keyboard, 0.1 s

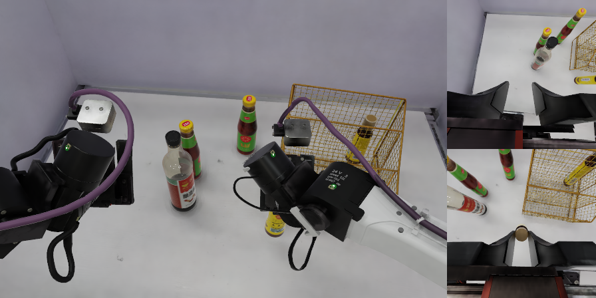R 109 570 365, 4 66 75, 100 -2 -4, 29. L -197 496 350, 1 55 84, 100 2 -3, 54. Camera 777, 0 77 64, 100 0 0

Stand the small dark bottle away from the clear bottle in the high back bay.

R> d9 r17 w1 q1 x29
